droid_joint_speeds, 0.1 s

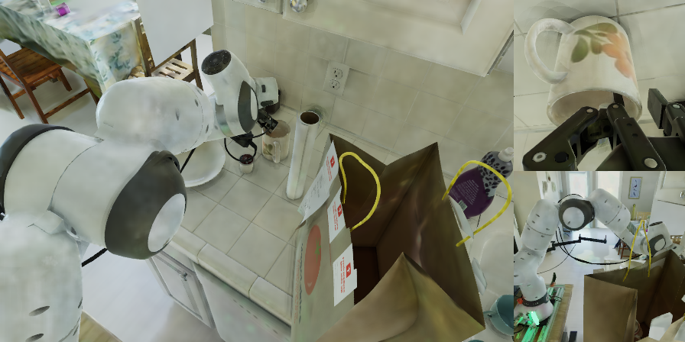R joints 0 32 9 -96 -30 154 43, 787 95 87, 50 -10 -86, 21 98 1, 30. Camera 138 -263 756, 55 33 -76, 52 -85 1

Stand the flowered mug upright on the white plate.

[0.03, 0.00, -0.03, 0.01, 0.03, -0.01, -0.01, 1.00]
